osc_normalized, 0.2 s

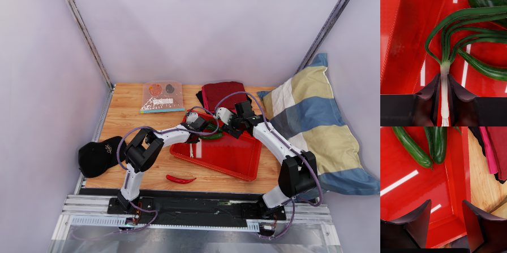R 369 -178 134, 48 28 -83, 84 -42 34, 51. L 359 38 21, 56 5 -83, 7 -100 -1, 12. Camera -166 32 995, 53 1 -85, 3 -100 1

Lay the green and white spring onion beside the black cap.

[0.000, 0.000, 0.000, 0.000, 0.000, 0.000, -0.16, -0.004, 0.002, 0.121, 0.006, 0.007, 0.000, 1.00]
